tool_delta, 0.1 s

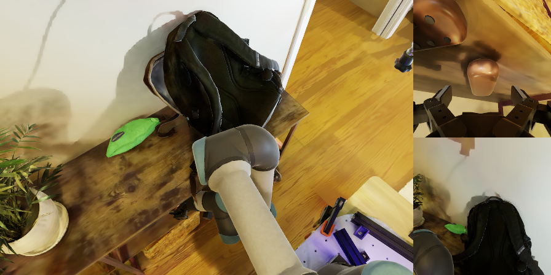R -134 1175 361, -73 65 19, -25 0 -97, 85. Camera 1226, 0 87 49, 100 0 0

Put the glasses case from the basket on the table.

R497501521500500501501
